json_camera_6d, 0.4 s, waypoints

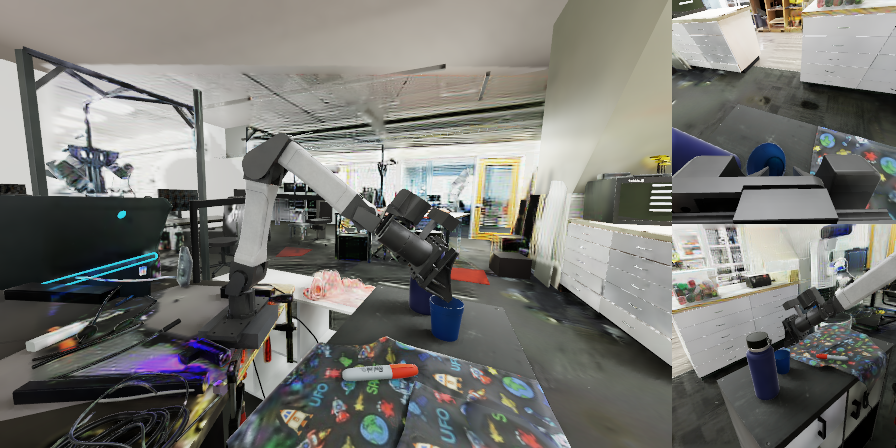R 235 152 503, 83 56 6, -8 22 -97, 36. Camera 319, 1 -99 -11
{"arm": {"position": [0.235, 0.152, 0.503], "rotation": [0.553, -0.801, -0.228, -0.080, 0.222, -0.972], "gripper": 0.036}}

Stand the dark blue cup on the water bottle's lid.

{"arm": {"position": [0.259, 0.182, 0.501], "rotation": [0.548, -0.805, -0.227, -0.087, 0.215, -0.973], "gripper": 0.036}}
